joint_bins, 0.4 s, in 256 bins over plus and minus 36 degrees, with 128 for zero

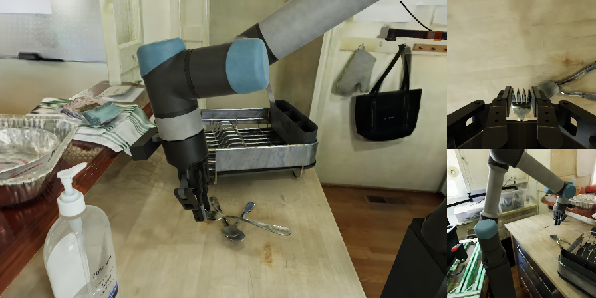R joints -191 -68 104 -112 -91 -3, 530 29 107, -23 3 -97, -13 -99 0, 25. Camera 474 492 461, 4 -90 -44, -100 -6 4

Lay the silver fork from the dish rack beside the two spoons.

128 134 131 118 128 128 0
